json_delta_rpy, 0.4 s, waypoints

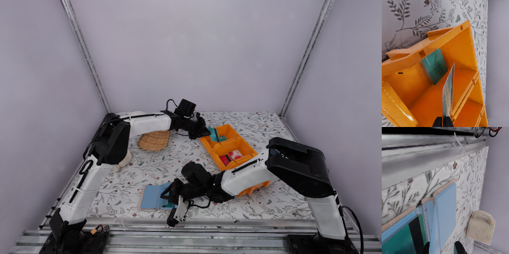R 151 122 46, 5 85 -52, 3 52 85, 19. L 446 -60 114, 27 -75 -60, -5 -63 77, 1. Camera -169 8 666, 77 2 -64, 2 -100 -1

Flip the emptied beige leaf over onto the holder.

{"right": {"position": {"x": -2.1, "y": 0.1, "z": -4.5}, "rotation": {"roll": -0.8, "pitch": -0.1, "yaw": 0.6}, "grip": 0.22}, "left": {"position": {"x": 5.2, "y": -3.0, "z": -8.0}, "rotation": {"roll": 1.8, "pitch": -0.9, "yaw": 2.1}, "grip": 0.00}}
